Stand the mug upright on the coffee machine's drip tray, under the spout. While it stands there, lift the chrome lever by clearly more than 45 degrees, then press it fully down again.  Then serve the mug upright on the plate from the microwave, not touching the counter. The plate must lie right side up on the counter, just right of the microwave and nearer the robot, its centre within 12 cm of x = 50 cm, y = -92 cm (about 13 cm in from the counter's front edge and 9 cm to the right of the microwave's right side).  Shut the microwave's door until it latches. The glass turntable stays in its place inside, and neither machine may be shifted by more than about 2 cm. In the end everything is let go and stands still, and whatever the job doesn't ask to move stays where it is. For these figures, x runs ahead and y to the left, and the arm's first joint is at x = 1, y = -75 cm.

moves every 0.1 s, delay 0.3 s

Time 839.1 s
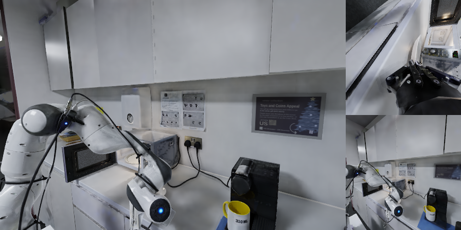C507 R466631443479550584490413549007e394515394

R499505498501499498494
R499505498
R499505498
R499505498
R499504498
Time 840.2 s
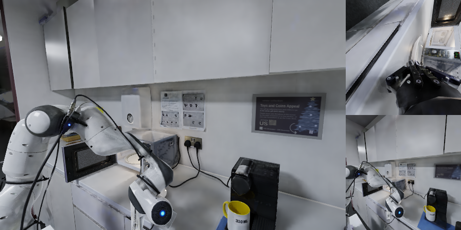C507 R467633442478550584488414549007e396516395

R500498501
R500498501
R500498501
R500498501
R500498501
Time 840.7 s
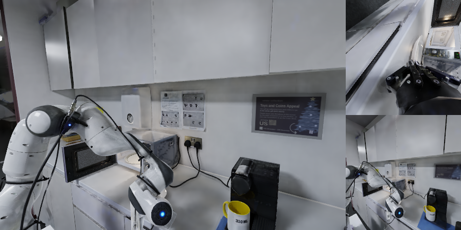C507 R467633442478550584487414549007e396516395

R500498501500500500516
R500498501500500500516
R500498501500500500515
R499498501500500500506
R499499500
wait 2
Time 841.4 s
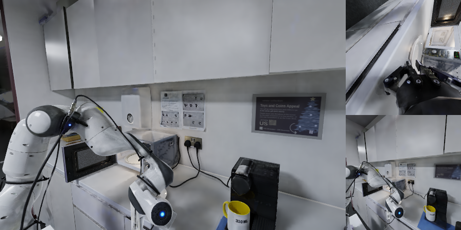C507 R467633443478550584488413548023e396516395

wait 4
R501498492
R503496485
R504493478
R506491474
R511476467499498499540
R515463462498497498540
R523460462496494494540
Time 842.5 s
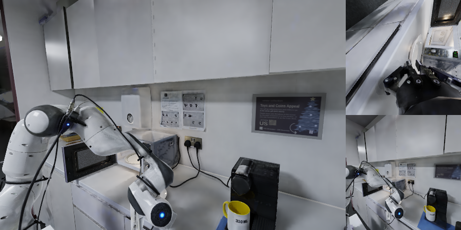C507 R467632440479550584488413548023e395516394

R530463464495493490540
R531472471494492490540
R532478474493490488537
R533483473492489487529
R532486474493489487520
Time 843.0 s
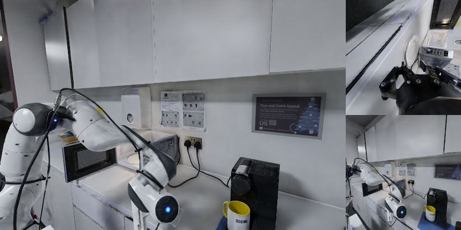C507 R474620427480553582479416549055e393514390

R535486472493488487512
R537486470493488486500
R536489471493488487500
R537490470492488487500
R538490469492487486500
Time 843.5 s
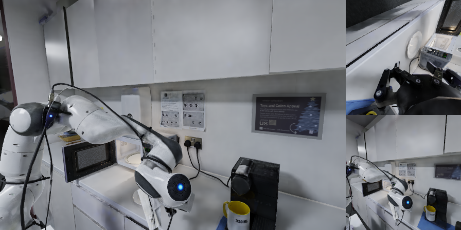C507 R484611419482563575459425552088e393514389

R537491471492488487500
R539489470492487487500
R540488470492487487500
R538489471492488487500
R540490471493488487500
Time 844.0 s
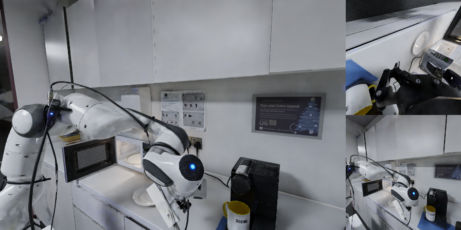C507 R496603409486572568440439552088e395515388

R542491471493488486500
R540494474493488487500
R544498476494489487500
R548501478495490486500
R547504481496491487500
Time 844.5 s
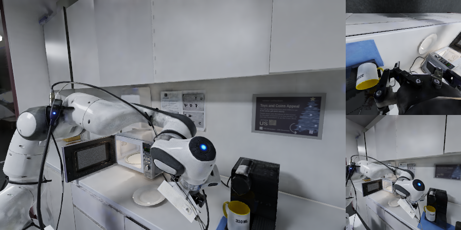C507 R506597401492578562426454549088e399517387

R552508484497493486500
R557511488499494485500
R559512492501495485500
R561516494502496484500
R562518496503497484500
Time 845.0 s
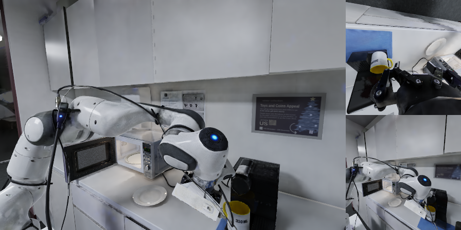C507 R520593393500582557414471542088e406523386

R561519497504498485500
R551517498503498488500
R546516498503498489500
R542514499503498490500
R539512499503499490500
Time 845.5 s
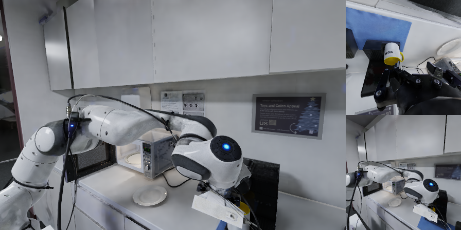C507 R536596391512580559409484539088e414529384

R536512499502499491500
R532511499502499493500
R528510500502499494500
R526510500502499494500
R524510499502500494500
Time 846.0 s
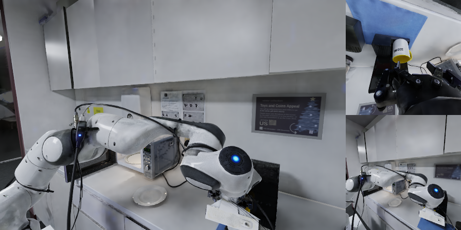C507 R547599390519576562408493538088e420537382

R524510499502500494500
R523510499502500495500
R520509499501499495500
R517509499501500496500
R515508499501500497500
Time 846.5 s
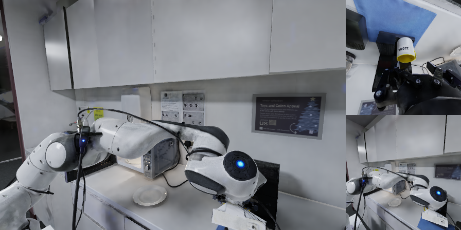C507 R552600390522575563407496537088e422540380

R513507500501500497500
R512507500
R512507500
R510507499
R507506499
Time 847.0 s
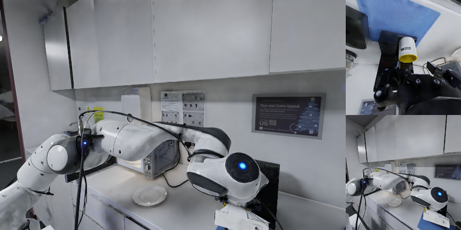C507 R554601390523574563407498537088e423542380

R504503500
hold
R500498501
R499497501
R498498500
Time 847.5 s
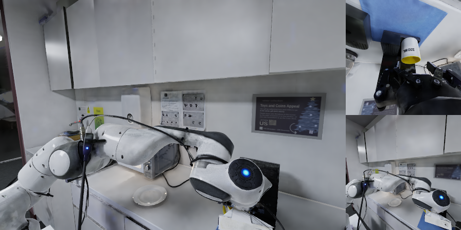C507 R557603390525573564407499537088e425545379

R498500500
R498500500
R498500500
R498500500
R498500500
R498500500
R498510502
R499519503
R501528504
R503534505
R505531509
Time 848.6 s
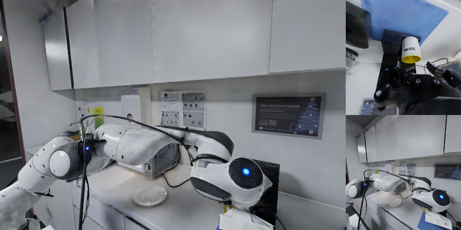C507 R557603390525573564407500537088e425545379

R507526512
R507517514
R507511514
R507507512
R507505511
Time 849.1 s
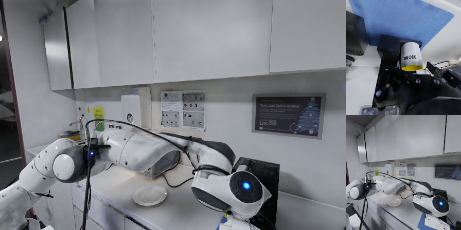C507 R558613392524573564407498537088e427548380

R507505510
R508505510
R508504510
R509504511
R509503511
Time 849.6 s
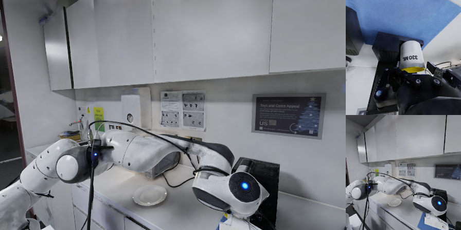C507 R559615396524573564407499537088e427549381

R510502511
R509502509
R508502506
R507502504500501500460
R506502503500501500460
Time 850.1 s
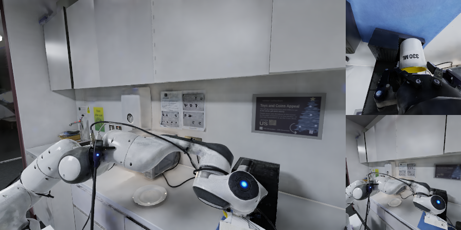C507 R559615399524573564407499536088e428550382

R504495503500501501460
R503489503500501501460
R502490503500500501460
R501490502500500500460
R500491501
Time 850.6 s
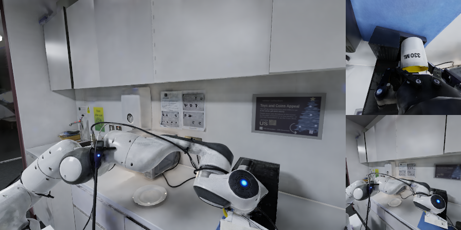C507 R561615400525573563407500537082e428550382

R500491501
R500491500
R500491500
R499492500
R498494500
R497497500
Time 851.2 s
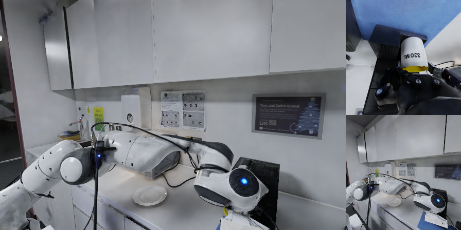C507 R561614401525573563407500537082e428551382

R497499499
R497500498
R498500498
R498499498
hold
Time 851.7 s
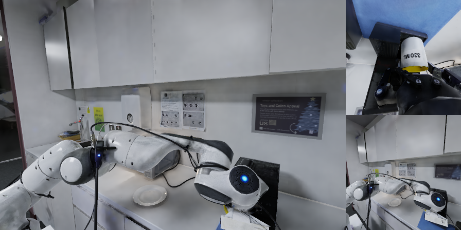C507 R562613401525573564407500537082e428551382

hold
hold
hold
hold
hold
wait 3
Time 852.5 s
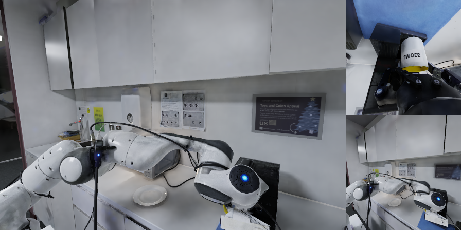C507 R561612401525573563407500537082e428551382

R489499496
R479497491
R466494486
R457491483
R453491484
R451493497499498498490
R450496510499498498490
R451499521499498497490
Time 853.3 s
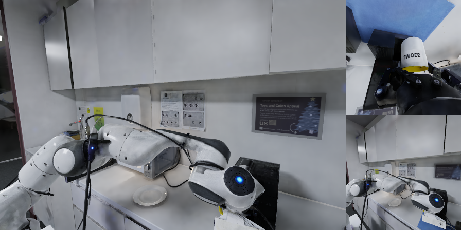C507 R555611398524573564407497537082e425544382

R453501528498498497490
R454502531498497496490
R455501531498497496490
R465501523498498496490
R466500522499498496490
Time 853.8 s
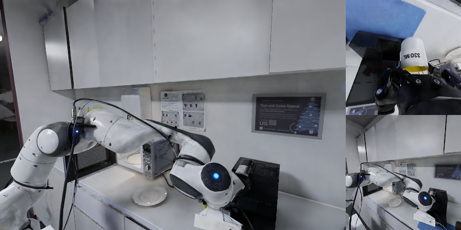C507 R540609400521573565406496535082e413529385

R466499522499498496490
R464500525498498496490
R471499521498499496490
R470498522498499496490
R468498523498499496490
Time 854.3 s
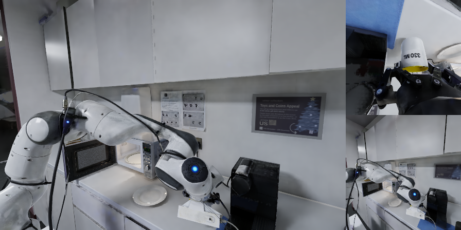C507 R526609411518573566405496531082e403520388

R465498525498498496490
R471498520498499496490
R471498521498499495490
R470498521499499495490
R467498524499499495490
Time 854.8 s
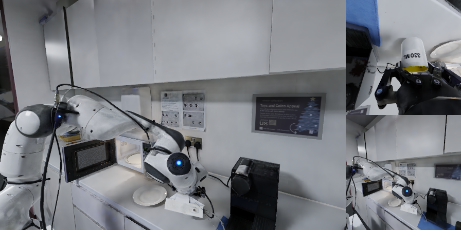C507 R514609421517573566404495529082e394515390

R473497519499500496490
R473496521499501495490
R472495523500501496490
R469495526500502496490
R475494522500502496490
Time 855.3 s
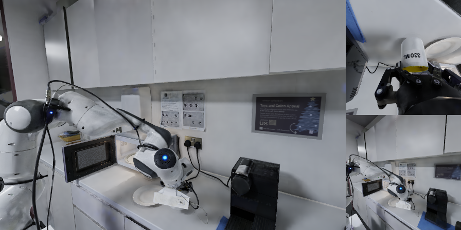C507 R501609432514574566403496526082e384510390

R475494523500503496490
R473493524501504497490
R470493527501504497490
R476494521501504497490
R475493522500504497490
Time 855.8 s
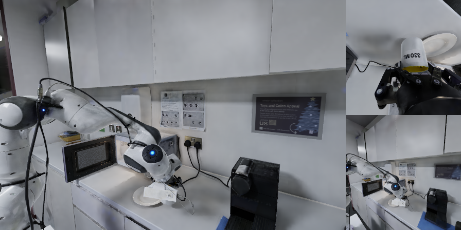C507 R489609441514574566403497524082e375507390

R474493523500504498490
R471493526501504498490
R478493521501504497490
R477499521501504497490
R478503519501504497490
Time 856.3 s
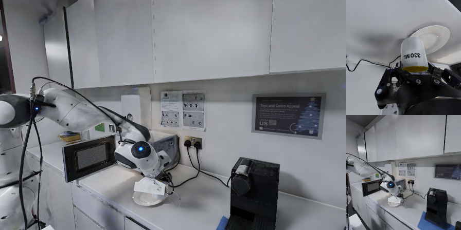C507 R478609451514574566403497524082e367505390

R483504515501504498490
R486509512500504497490
R491510508500503497490
R494511506500503497490
R497508505500502496490
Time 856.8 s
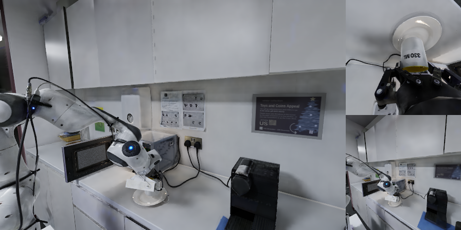C507 R467611460514574566403497524082e361505389

R501508503500502496490
R504507502500502496490
R506507501501502496490
R508506500500502496490
R510507500500502496490
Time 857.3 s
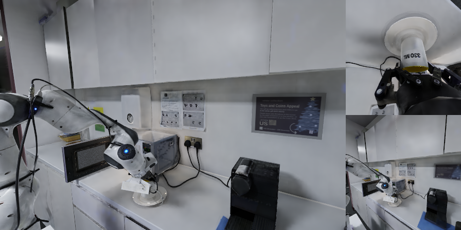C507 R462616462514574566403496525082e360505389

R511508500500502496490
R511508501500501496490
R511509501499501496490
R511506500499501496490
R511504501499502496490
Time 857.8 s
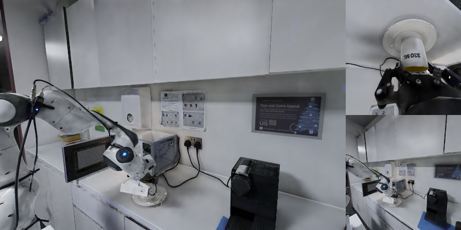C507 R461618463515573566403496526082e361505390

R512501501500502496490
R511501501500502496490
R511501500499501496490
R511501500499501496490
R510501501499501497490
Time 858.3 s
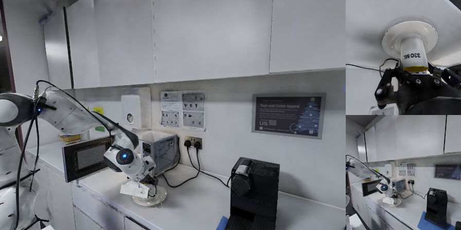C507 R461619463515573566403496526082e362505390

R508501501
R507500502
R505500501
R503500501
hold
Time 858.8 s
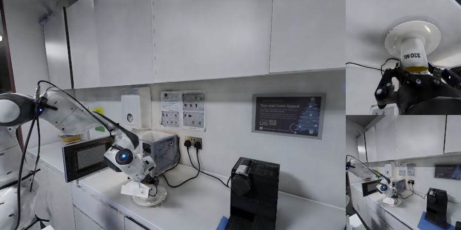C507 R463620462518573566404499527082e362505391

hold
hold
hold
hold
hold
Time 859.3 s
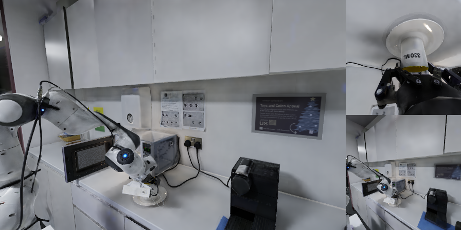C507 R464620463518573565404500527082e363505391

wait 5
R500499500
R500500500500500500514
R500499500500500500506
R499499500500500500506
R499500500
hold
R498501500
R498501500
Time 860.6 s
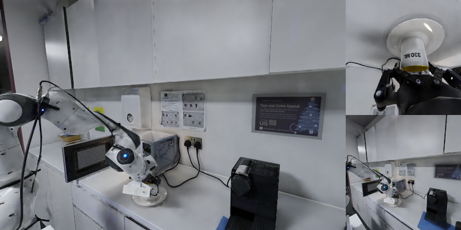C507 R464619463518573566404500527088e363505391

R498501500
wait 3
R498500498
R497500496
R496499494
R495498492
R494496490
R494494488
R493493487
R493492486
R491489483
R490485481
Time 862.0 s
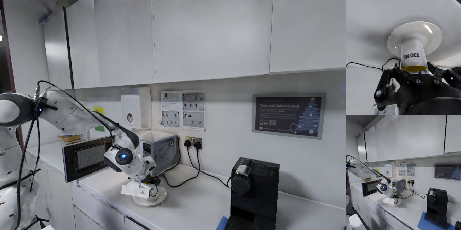C507 R464619462519573566404500528088e362505391

R488472476
R486460472
R482450477499499504460
R479444484498498506460
R471456502495496510460
